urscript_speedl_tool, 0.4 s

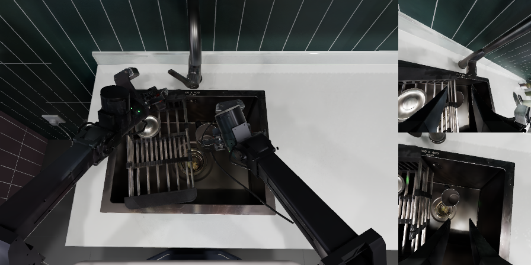R 79 704 277, -6 85 52, 99 -1 13, 35. L -123 631 371, 43 48 77, 78 -62 -4, 46. Camera 758, -1 93 37, 100 1 0

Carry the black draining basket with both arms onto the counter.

speedl(in_tool([0.000, 0.000, 0.000, 0.00, 0.00, 0.00]), a=5) # right
rq_move(151) # right
speedl(in_tool([-0.059, -0.058, -0.076, 0.20, -0.19, 0.05]), a=5) # left
rq_move(135) # left
